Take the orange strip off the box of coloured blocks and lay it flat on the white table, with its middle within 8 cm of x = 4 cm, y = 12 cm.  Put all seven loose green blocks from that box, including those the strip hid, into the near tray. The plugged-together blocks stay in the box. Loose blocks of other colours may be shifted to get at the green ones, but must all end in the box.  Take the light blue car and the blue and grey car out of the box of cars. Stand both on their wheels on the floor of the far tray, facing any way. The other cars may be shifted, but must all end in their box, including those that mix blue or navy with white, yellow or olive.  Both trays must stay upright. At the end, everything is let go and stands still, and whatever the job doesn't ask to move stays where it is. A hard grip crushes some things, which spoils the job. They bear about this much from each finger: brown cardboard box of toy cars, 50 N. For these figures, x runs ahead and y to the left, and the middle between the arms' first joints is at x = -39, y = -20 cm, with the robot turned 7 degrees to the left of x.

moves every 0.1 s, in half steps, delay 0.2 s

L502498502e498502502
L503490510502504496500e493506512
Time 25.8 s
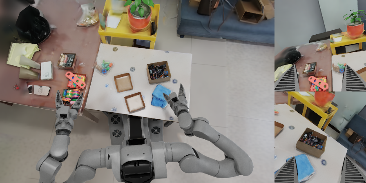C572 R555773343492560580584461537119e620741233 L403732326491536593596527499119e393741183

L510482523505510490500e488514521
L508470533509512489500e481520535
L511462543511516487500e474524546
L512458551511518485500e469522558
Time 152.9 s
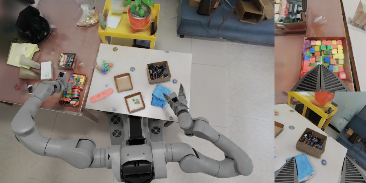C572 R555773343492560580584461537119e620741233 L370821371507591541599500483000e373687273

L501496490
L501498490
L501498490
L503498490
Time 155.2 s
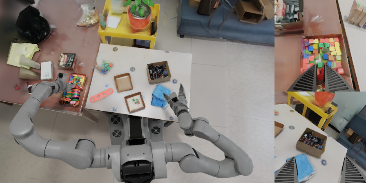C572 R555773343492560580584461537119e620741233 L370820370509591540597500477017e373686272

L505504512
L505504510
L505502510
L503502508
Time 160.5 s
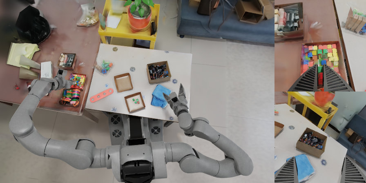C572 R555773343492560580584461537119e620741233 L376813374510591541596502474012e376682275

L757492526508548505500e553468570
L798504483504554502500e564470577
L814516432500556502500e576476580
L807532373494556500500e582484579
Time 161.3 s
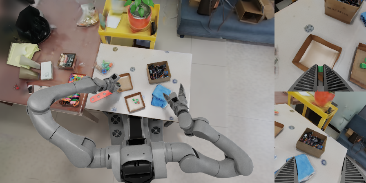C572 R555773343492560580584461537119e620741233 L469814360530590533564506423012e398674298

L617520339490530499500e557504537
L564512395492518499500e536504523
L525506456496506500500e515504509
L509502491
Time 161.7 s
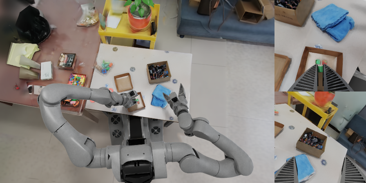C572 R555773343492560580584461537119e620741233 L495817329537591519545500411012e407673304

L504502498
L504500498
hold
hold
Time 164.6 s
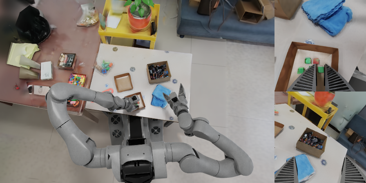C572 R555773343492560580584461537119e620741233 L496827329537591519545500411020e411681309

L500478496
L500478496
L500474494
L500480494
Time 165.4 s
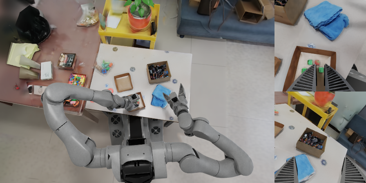C572 R555773343492560580584461537119e620741233 L496820329537591519545500411020e409676307

L500498494
L500498496
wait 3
L491500515500496500500e496500498
L461500561502488500500e483500491
L414502624504474502500e465502481
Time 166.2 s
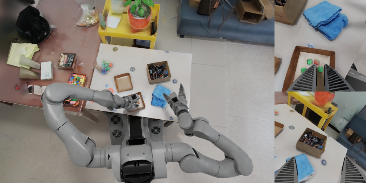C572 R555773343492560580584461537119e620741233 L496820329537591519546500411020e408676306

L364498674506462502500e448506472
L310494694508452503500e437508463
L259488690506446502500e431510455
L221484663504442502500e430514448
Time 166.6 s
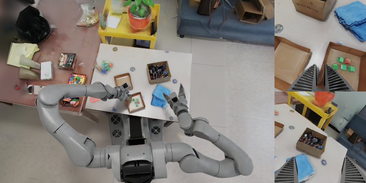C572 R555773343492560580584461537119e620741233 L471820358530591529566501425020e400677301

L320488592504464502500e456510467
L313490562502464502500e459512465
L249492549500452500500e449518454
L211496528500446500500e446522446
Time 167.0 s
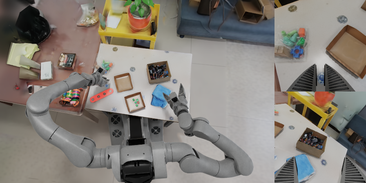C572 R555773343492560580584461537119e620741233 L429818380520591537586502449020e389679293

L255494497500454498500e456522452
L313496482498464498500e467518461
L385498483500478498500e482512477
L448502492500492500500e493506491
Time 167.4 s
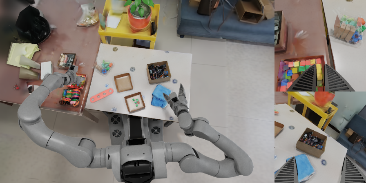C572 R555773343492560580584461537119e620741233 L381817382509591540598499479020e381683285

L484498503
L490500501
L490506495
L490504497
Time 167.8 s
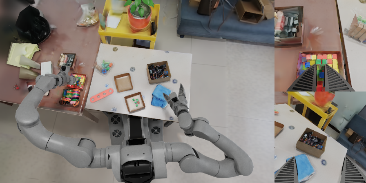C572 R555773343492560580584461537119e620741233 L375817381509591541598498483020e379684283

L492504497
L494502498
hold
hold
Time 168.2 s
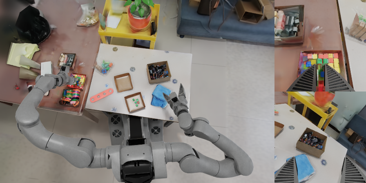C572 R555773343492560580584461537119e620741233 L374817381508591541598499483020e379684283

hold
hold
L506508506500500500480
L513516513500500500480
L519518519
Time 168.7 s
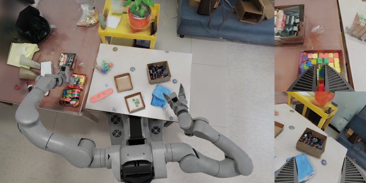C572 R555773343492560580584461537119e620741233 L374818380507591540598500483003e380684284

L519520517
L513516511
L508512505
L504506504
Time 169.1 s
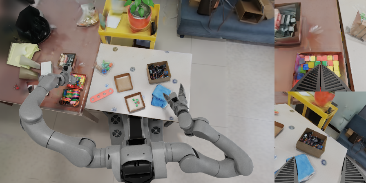C572 R555773343492560580584461537119e620741233 L377822383507591540598500482000e381686287

L504506504
L504506500
L504504496
L503504490
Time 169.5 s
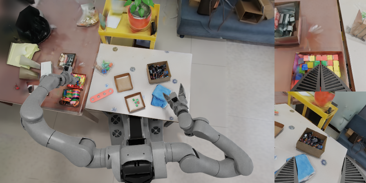C572 R555773343492560580584461537119e620741233 L376823383507591541598500482000e381687287

L503504486
L503504488
L503504490
L502496494
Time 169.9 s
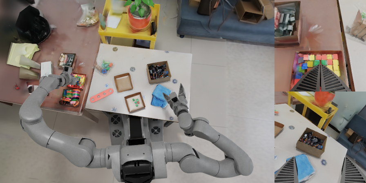C572 R555773343492560580584461537119e620741233 L377823383508591541599499483000e380687286

L502488496
L494490506
L487494517
L482498521
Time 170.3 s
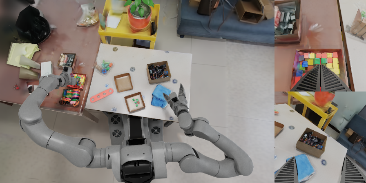C572 R555773343492560580584461537119e620741233 L376822382508591540599499483000e381686286

L491500515
L491498515
L491498517
L488498519
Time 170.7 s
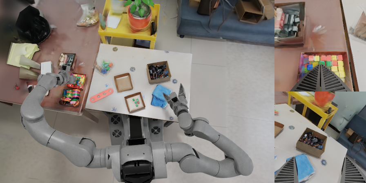C572 R555773343492560580584461537119e620741233 L373822384508591540599499483000e382687289

L491500517
L493498513
L499502508
L504504506
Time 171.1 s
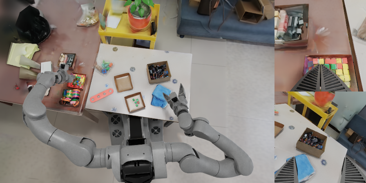C572 R555773343492560580584461537119e620741233 L370822387507591540599499483000e384688291

L504506504
L504508504
L504506500
L502504496
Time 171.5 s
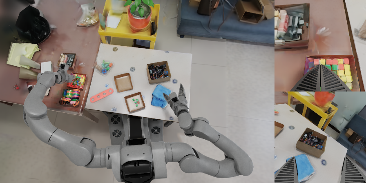C572 R555773343492560580584461537119e620741233 L370823388507591541599500483000e384689292

L500504494
L496504494
L494504496
L492504495
L490506495
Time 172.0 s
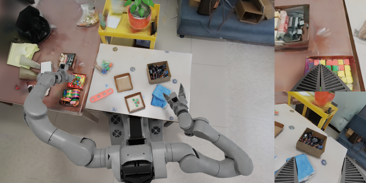C572 R555773343492560580584461537119e620741233 L369823388508591541598499483000e384689292

L490504495
L490504495
L490504497
L494504498
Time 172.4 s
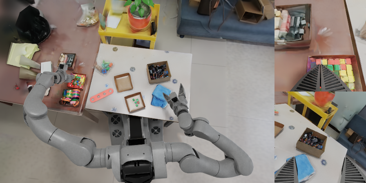C572 R555773343492560580584461537119e620741233 L368823387508591541598499483000e384690292

L494504498
L494504498
L492504497
L490504497
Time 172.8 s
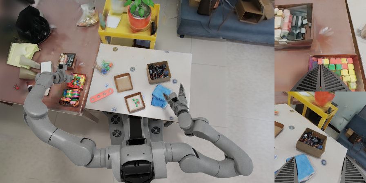C572 R555773343492560580584461537119e620741233 L367823387508591541599499483000e384690292

L492504497
L496504498
L500504498
hold
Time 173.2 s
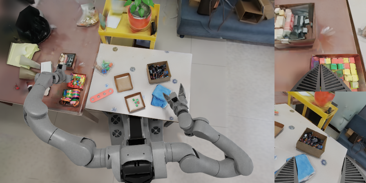C572 R555773343492560580584461537119e620741233 L366823387508591541599499483000e384690292

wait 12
L500494498
L500486500
L512488501
L528492506
L526494506
L529492508
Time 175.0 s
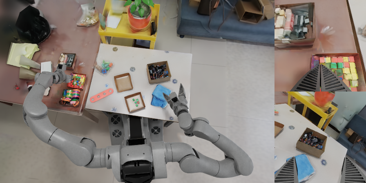C572 R555773343492560580584461537119e620741233 L366823386507591540598500482000e384689292

L533492509
L530492506
L530492506
L533492509
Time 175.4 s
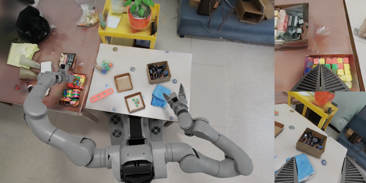C572 R555773343492560580584461537119e620741233 L371823387507591540598500482000e384688291

L527492508
L518496505
L512500505
L512502505
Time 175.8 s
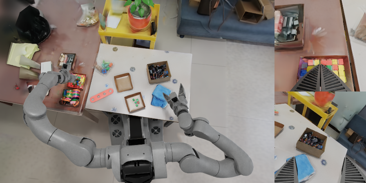C572 R555773343492560580584461537119e620741233 L374823387507591540598500482000e384688291

L510506505
L510504501
L500500500500500500500
L500500500
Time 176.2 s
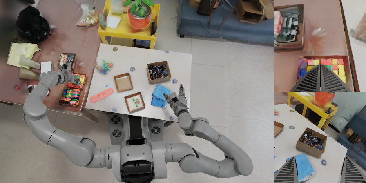C572 R555773343492560580584461537119e620741233 L374823387507591541598501482000e384688292

L503500510
L503500510
L504502504e504502504
L506500500
L506500500
L506494498
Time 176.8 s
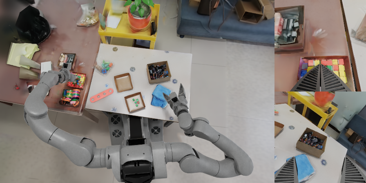C572 R555773343492560580584461537119e620741233 L374823389506591540598501482000e385688292

L506486498
L506480500
L504476504
L504480498
L505482492
L503484488
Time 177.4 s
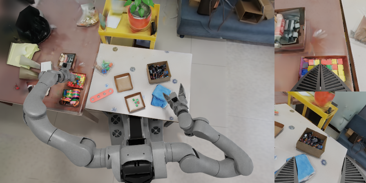C572 R555773343492560580584461537119e620741233 L374820388506591540598501482000e384686291

L501488488
L501490490
L503492492502498498500
L503492492
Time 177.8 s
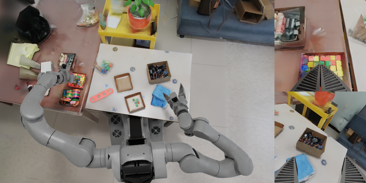C572 R555773343492560580584461537119e620741233 L373819384506591540598501482000e382685287

L503492492
L502492496
L504492496
L502492496
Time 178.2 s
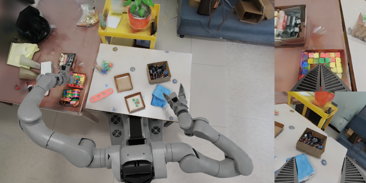C572 R555773343492560580584461537119e620741233 L373818382507591540599500483000e380685285

L502492496
L502494498
L504494498
L502494496
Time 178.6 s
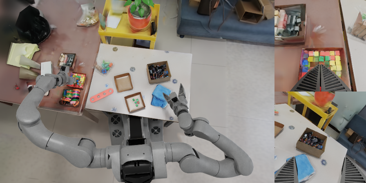C572 R555773343492560580584461537119e620741233 L373818381507591540599500483000e379684283

L502494494500500498500
L502494496
L504492496
L506492496
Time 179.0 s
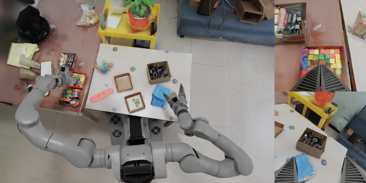C572 R555773343492560580584461537119e620741233 L373818379507591540599500484000e379684282

L504494496
L502494496
L504494500
L504494504
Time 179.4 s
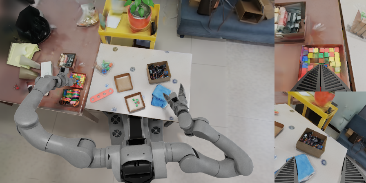C572 R555773343492560580584461537119e620741233 L373818378507591540599500483000e378684281

L504494504
L504494504
L504494504
L504496502
L504496502
hold
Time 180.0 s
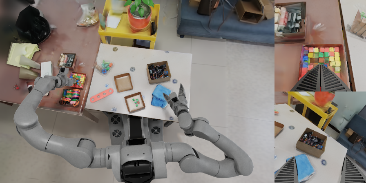C572 R555773343492560580584461537119e620741233 L373817378507591540599500483000e378684280

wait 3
L503504510
L506508523
L504514522
L504516522
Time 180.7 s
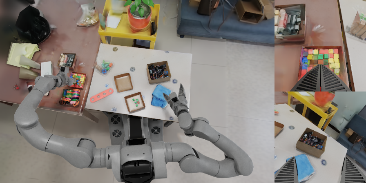C572 R555773343492560580584461537119e620741233 L374817381507591541599500483000e379684282

L506516525
L506514523
L506514523
L506514525
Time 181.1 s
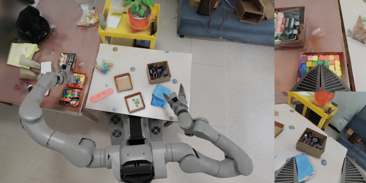C572 R555773343492560580584461537119e620741233 L375819385507591541599500483000e382686288

L506516523
L503514512
L502514502
L502512500
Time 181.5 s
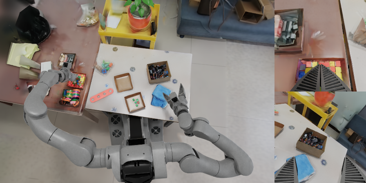C572 R555773343492560580584461537119e620741233 L375821390507591540599500483000e385687292

L502512500
L500508498
L498504496
L492504495
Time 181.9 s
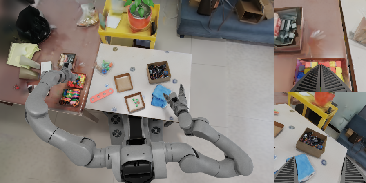C572 R555773343492560580584461537119e620741233 L376823390507591541599500483000e385688293

L486504497
L482504499
L480506498
L486506499
